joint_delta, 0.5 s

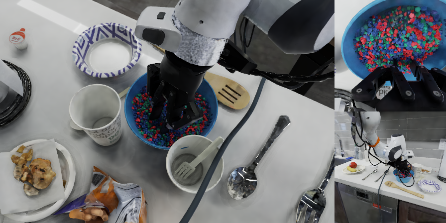R joints -18 25 12 -115 -2 165 3, 707 -67 50, 41 1 -91, 15 98 9, 34. Camera 853 121 559, -30 -34 -89, -75 66 -1

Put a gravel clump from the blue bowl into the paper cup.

R501497500501501495500501
